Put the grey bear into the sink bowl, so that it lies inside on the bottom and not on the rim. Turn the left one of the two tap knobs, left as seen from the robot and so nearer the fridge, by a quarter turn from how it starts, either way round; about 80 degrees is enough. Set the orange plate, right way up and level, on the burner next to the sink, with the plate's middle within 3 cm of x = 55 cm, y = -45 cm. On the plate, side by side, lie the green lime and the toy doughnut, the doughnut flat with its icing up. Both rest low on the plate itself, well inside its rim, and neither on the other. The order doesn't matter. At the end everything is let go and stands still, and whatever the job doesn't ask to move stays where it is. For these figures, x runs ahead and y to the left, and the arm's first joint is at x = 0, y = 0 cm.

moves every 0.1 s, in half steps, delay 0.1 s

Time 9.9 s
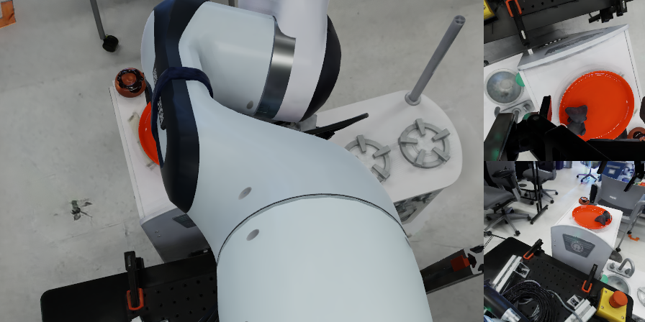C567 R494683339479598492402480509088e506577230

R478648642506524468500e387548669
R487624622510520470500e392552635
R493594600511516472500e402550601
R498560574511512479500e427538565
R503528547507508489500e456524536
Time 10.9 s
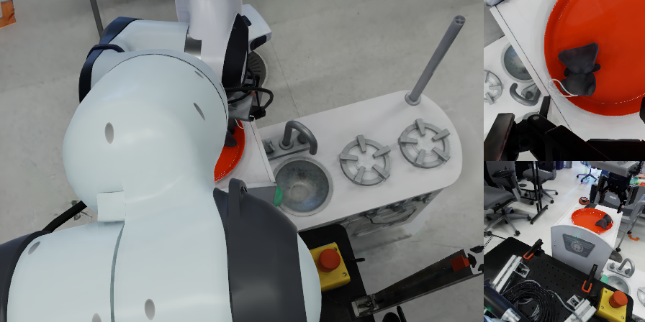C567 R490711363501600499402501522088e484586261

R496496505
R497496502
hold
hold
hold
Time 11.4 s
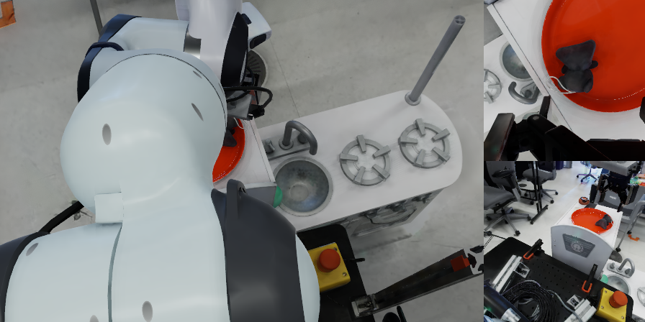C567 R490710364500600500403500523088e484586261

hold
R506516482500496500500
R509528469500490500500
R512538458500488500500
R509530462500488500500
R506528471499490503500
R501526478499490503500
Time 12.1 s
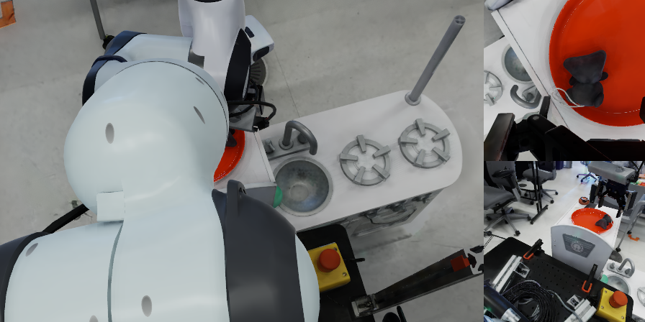C567 R492715361501600500402501520088e484586261

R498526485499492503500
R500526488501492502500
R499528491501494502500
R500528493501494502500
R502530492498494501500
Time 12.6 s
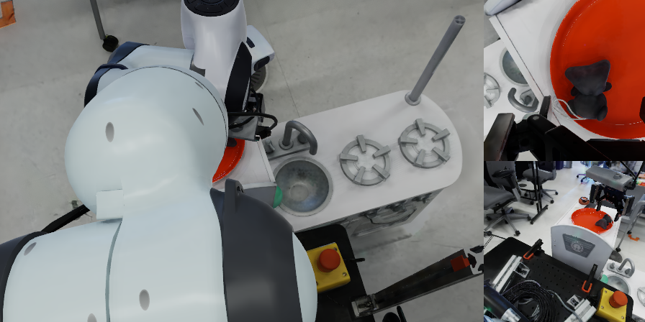C567 R492718359501600500402500519088e483586261

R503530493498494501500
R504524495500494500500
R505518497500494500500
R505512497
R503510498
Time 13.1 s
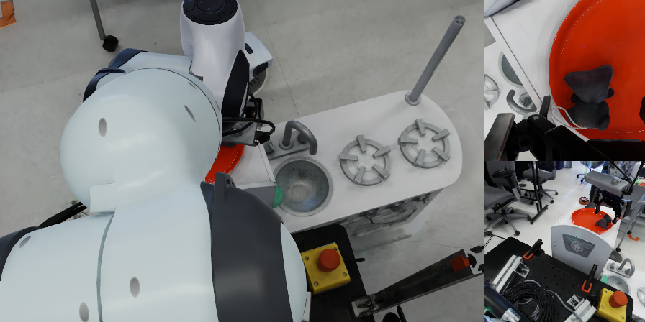C567 R492721358501600500402501518088e482587263

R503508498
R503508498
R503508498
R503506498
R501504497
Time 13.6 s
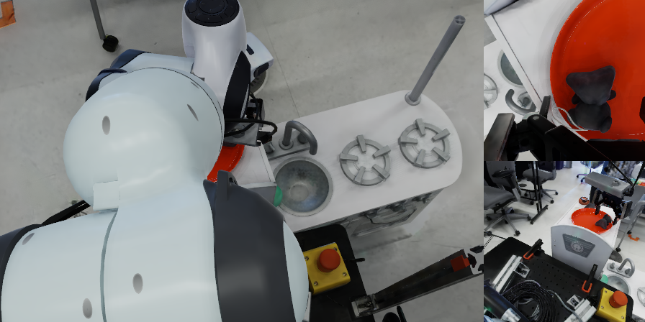C567 R492722358501600500401501516088e482587263

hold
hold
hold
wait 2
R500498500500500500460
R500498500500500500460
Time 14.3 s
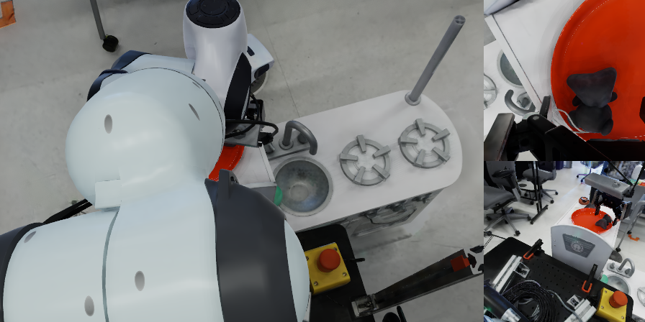C567 R492723358500600500401500516086e482587263

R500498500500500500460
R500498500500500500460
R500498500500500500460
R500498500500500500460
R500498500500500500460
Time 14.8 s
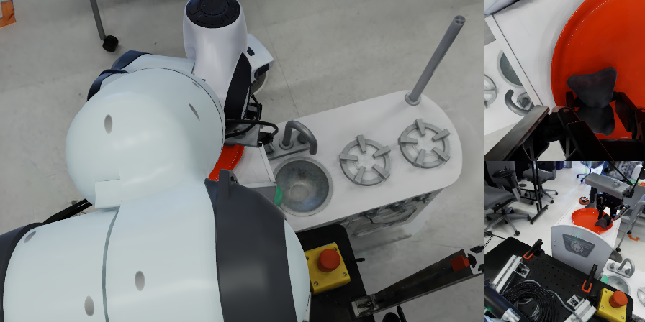C567 R492723358500600500401500516037e482587263

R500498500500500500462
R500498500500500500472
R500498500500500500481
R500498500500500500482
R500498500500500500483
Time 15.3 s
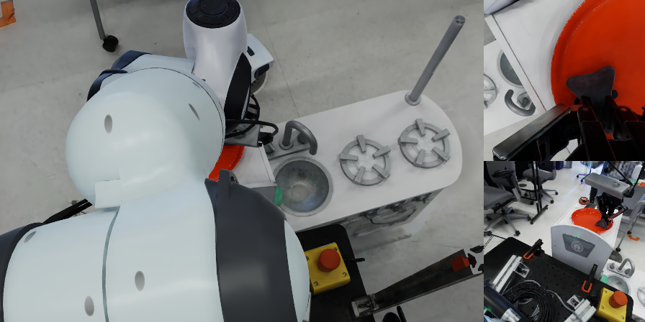C567 R492723358500600500401500516017e483587263

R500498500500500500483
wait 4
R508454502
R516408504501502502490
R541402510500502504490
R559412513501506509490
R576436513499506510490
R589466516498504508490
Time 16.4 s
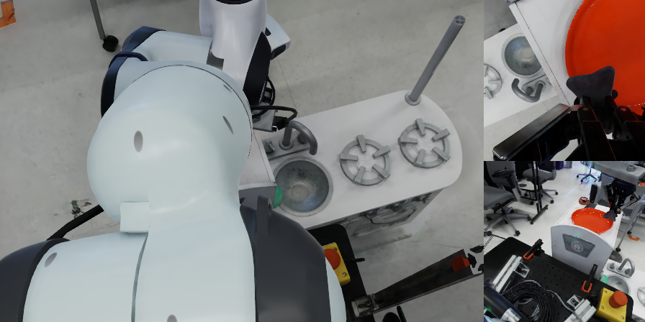C567 R500709362497600504402496518017e488584259

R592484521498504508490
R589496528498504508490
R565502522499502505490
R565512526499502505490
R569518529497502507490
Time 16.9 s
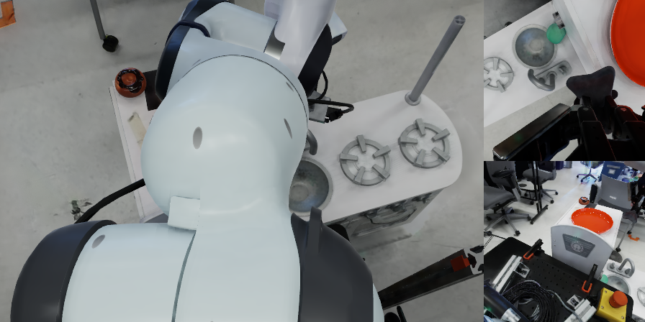C567 R514706365492599506403491521016e493584259

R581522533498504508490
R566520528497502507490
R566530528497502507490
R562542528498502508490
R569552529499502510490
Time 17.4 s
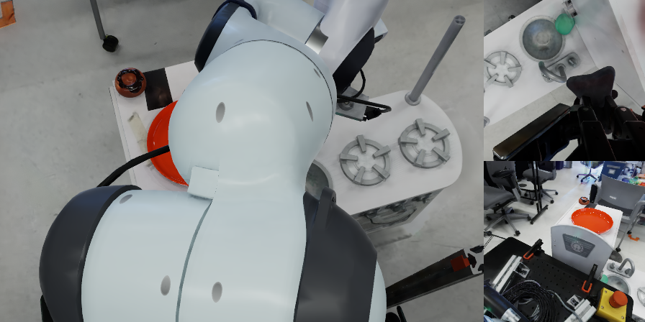C567 R528708368488599509404486524016e494587265

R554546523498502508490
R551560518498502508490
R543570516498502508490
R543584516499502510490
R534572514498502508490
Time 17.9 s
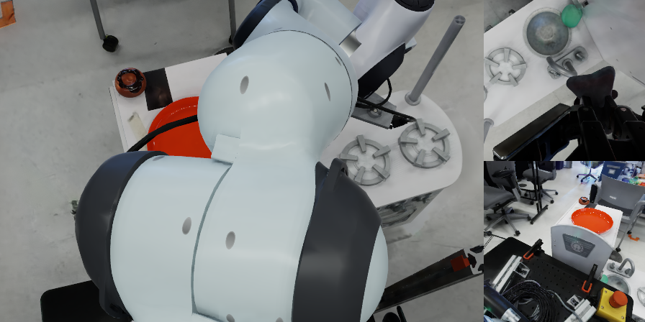C567 R539716370484598511405481526016e497592273

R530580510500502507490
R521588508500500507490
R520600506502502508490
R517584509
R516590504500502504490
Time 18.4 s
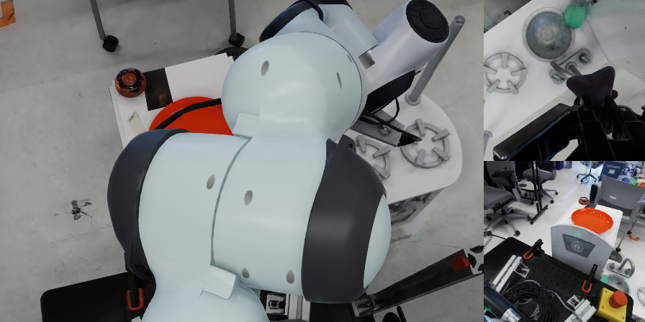C567 R544729369479597512407476528016e500599281

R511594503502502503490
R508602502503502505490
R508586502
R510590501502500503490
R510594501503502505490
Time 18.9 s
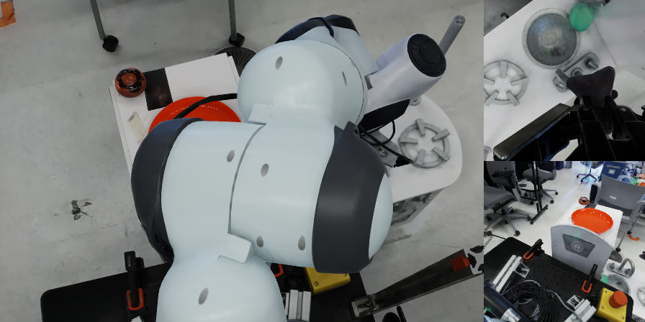C567 R546743367476596514408473529016e503606287

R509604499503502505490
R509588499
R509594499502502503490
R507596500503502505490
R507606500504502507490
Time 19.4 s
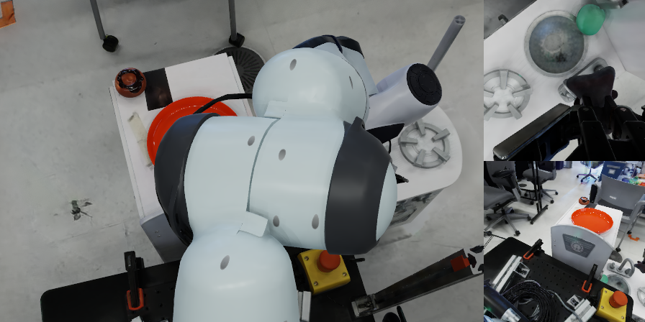C567 R547757365474595515409471530016e507613292

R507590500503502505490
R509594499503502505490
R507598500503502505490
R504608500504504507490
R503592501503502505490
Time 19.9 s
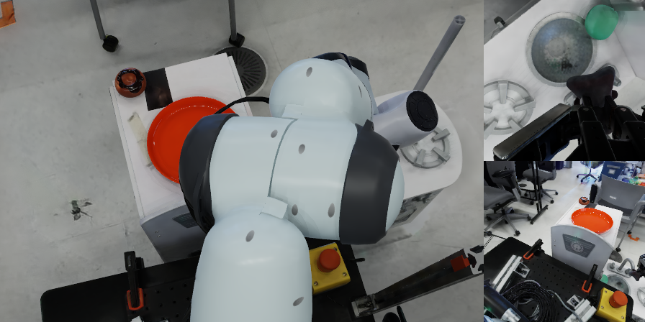C567 R548771363472594517411468531016e511622296

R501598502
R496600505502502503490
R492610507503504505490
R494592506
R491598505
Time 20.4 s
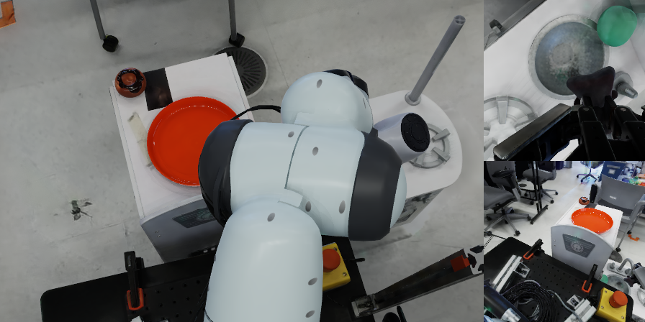C567 R548785362470594518412465532016e515633300

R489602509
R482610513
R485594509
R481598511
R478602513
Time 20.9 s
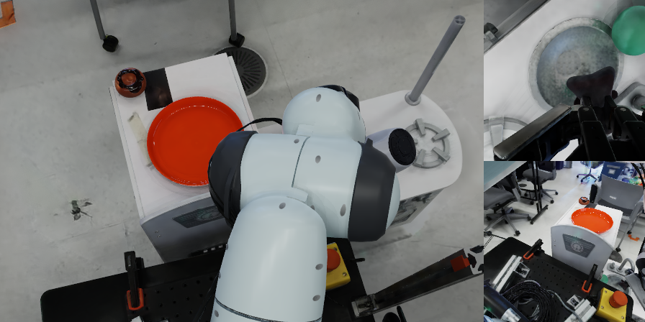C567 R546801362469593518412465532016e517646302

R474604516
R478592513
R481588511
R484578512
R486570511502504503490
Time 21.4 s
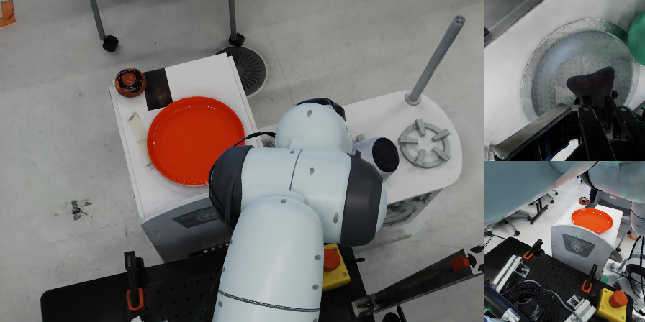C567 R542812364469593518412465531016e517657303

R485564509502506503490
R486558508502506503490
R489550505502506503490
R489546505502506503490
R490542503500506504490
